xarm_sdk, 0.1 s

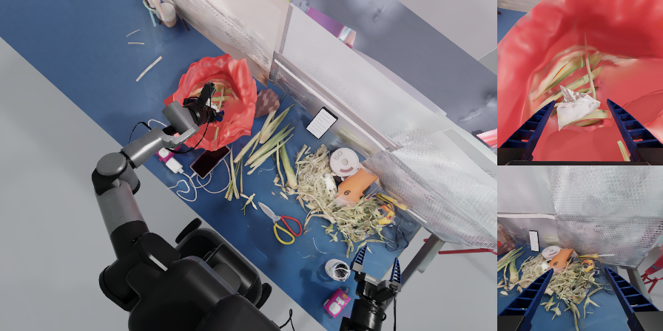R 432 -320 223, 92 26 -28, 27 -96 -2, 102. L 473 496 54, 51 13 -85, 26 -97 0, 101. Camera 261 118 1230, 11 8 -99, 65 -76 1
right.set_servo_cartesian([431.9, -319.9, 223.4, -176.5, -73.5, 12.1])
right.set_gripper_position(850)
left.set_servo_cartesian([472.6, 495.7, 53.8, 179.9, -32.1, 14.8])
left.set_gripper_position(843)

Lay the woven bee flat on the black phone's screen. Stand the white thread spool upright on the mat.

left.set_servo_cartesian([475.0, 487.4, 68.1, 179.6, -31.5, 15.0])
left.set_gripper_position(850)
